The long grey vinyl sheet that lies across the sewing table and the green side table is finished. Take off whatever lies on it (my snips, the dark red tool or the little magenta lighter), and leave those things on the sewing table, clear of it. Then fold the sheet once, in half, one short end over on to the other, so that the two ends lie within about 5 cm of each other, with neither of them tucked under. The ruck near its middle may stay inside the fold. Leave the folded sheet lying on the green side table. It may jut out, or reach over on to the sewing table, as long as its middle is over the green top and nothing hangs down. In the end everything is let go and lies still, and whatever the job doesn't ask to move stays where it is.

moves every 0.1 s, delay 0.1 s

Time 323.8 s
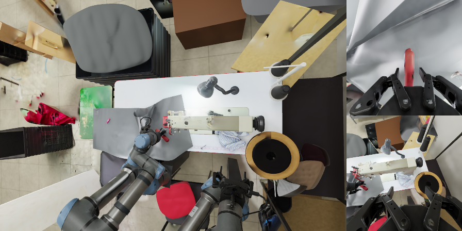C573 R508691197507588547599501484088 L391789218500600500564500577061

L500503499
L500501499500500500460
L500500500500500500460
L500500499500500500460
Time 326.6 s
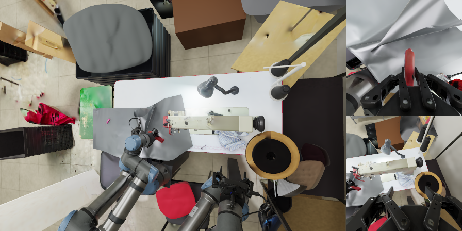C573 R508691197507588547599501484088 L386771218500600500547500588030

L494489501500494500490
L494490501500494500490
L494490500501495500490
L493489500500495500490
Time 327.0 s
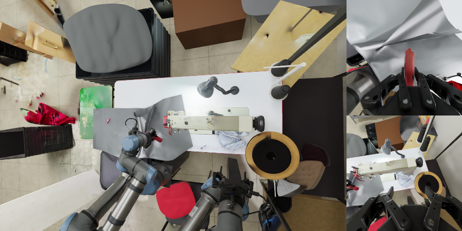C573 R508691197507588547599501484088 L385768218500600500542500591030

L493489500500495500490
L497494501500497500490
hold
hold
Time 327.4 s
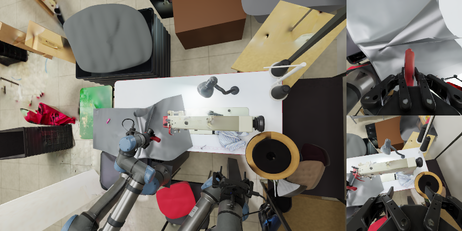C573 R508691197507588547599501484088 L383765218500600500537501593030

hold
L500498505
L501493515500498500490
L502488530500496500490
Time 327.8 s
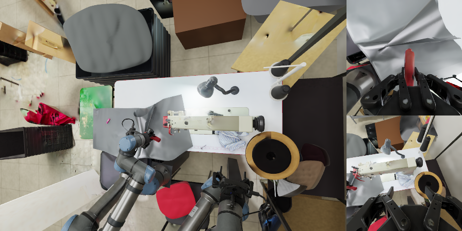C573 R508691197507588547599501484088 L383764219500600500537500593030

L502483547500494500490
L501483562500492500490
L498485575500491500490
L493492585500490500490
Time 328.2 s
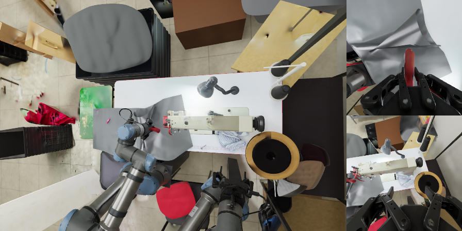C573 R508691197507588547599501484088 L384758240500600500528500596030

L487500593500490500490
L480510597500489500490
L474520596500489500490
L469529591500489500490
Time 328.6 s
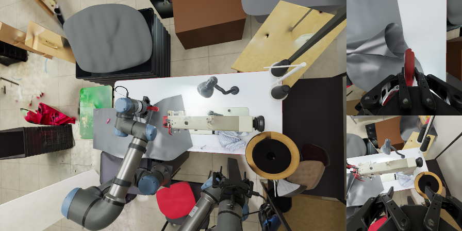C573 R508691197507588547599501484088 L380759271500600500517500599030

L466535582500490500490
L465538570499491500490
L467537556499493500490
L474531542500495500490
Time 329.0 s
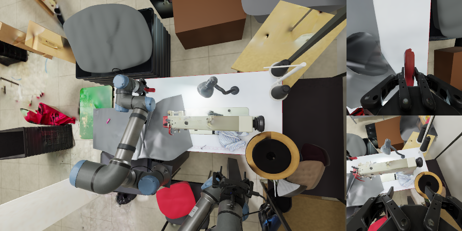C573 R508691197507588547599501484088 L369771300500600500505500600030

L483520525500497500490
L492509511
L498503502
hold
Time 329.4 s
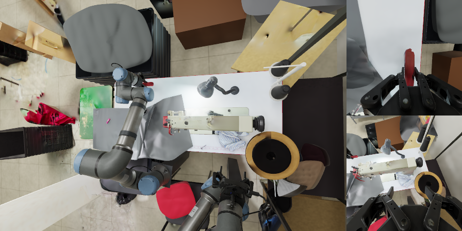C573 R508691197507588547599501484088 L364777309500600500501500600030

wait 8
L500505500
L500511500
L500515500
L500515500
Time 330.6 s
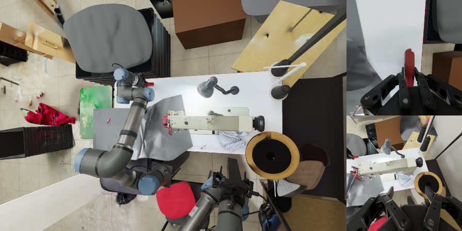C573 R508691197507588547599501484088 L364781309500600500501500600030

L500514500
L500514500
L500514500
L500515500
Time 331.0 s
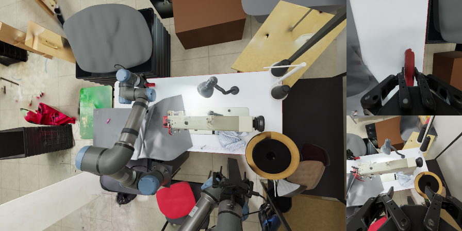C573 R508691197507588547599501484088 L364786309500600500501500600030

L500509500
L500507500
L500507500
L500508500
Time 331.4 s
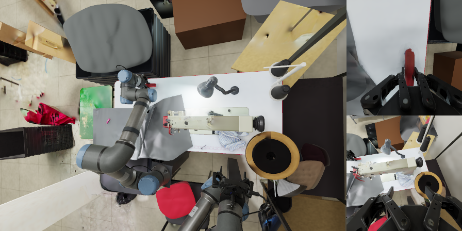C573 R508691197507588547599501484088 L364789309500600500501500600030

L500506500
L500503500
hold
L500501500500500500518
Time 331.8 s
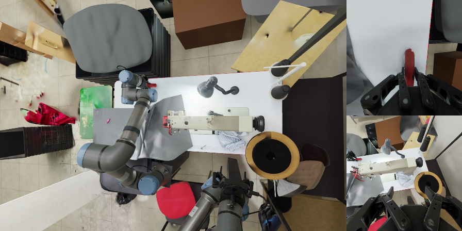C573 R508691197507588547599501484088 L364791309500600500501500600030

L500500500500500500518
L500500500500500500518
L500500500500500500510
hold
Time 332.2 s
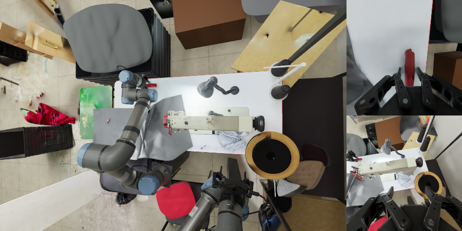C573 R508691197507588547599501484088 L364791309500600500501500600048

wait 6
L500494500
L500488500
L500488500
L500486501
L500485501
